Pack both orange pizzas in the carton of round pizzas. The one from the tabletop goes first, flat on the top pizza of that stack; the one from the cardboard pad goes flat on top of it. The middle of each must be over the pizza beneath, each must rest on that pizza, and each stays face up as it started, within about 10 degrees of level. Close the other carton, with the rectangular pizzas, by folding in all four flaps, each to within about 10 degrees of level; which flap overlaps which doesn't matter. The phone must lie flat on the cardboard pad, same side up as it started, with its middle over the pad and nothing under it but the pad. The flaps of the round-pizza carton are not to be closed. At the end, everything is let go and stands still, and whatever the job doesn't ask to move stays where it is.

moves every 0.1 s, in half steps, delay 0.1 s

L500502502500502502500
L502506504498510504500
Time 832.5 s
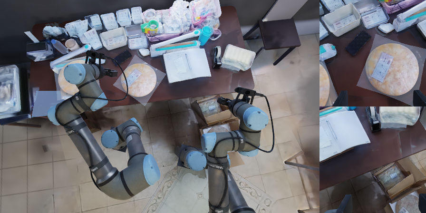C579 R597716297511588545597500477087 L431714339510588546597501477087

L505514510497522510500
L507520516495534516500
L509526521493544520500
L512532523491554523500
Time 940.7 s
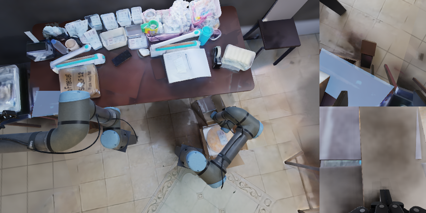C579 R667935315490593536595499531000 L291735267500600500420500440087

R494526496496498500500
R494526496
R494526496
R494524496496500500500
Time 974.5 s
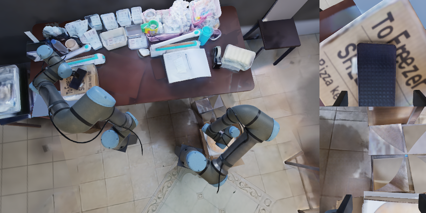C579 R631875285489593536596500529087 L345778354494600493405496531087

hold
hold
hold
hold
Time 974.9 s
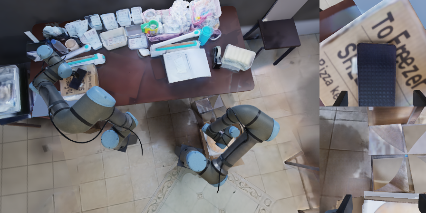C579 R631875285489593536596500529087 L345778354494600493405496531087

hold
hold
hold
hold
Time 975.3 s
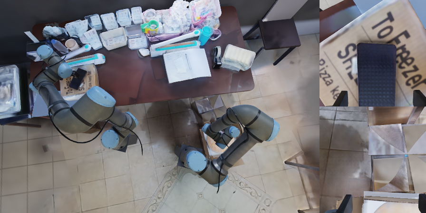C579 R631875285489593536596500529087 L345778354494600493405496531087

hold
hold
hold
hold
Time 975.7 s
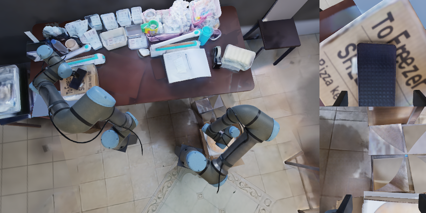C579 R631875285489593536596500529087 L345778354494600493405496531087

done
